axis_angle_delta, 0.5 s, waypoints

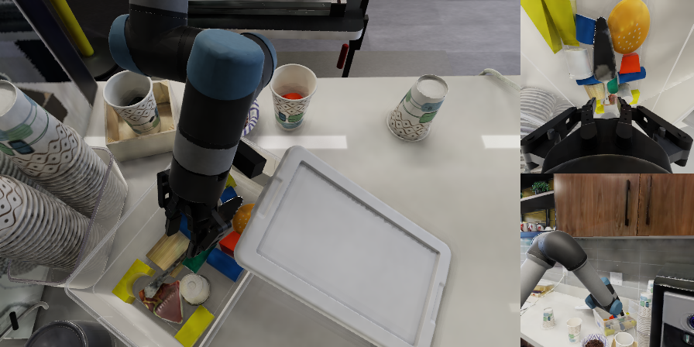R 702 -103 81, 42 -30 -86, 69 72 8, 43. Camera 848 20 579, -45 -1 -89, 0 100 -1

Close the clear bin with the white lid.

position: -4.8 5.4 12.8; rotation: -0.29 0.50 0.81 32.3; gripper: 4.3
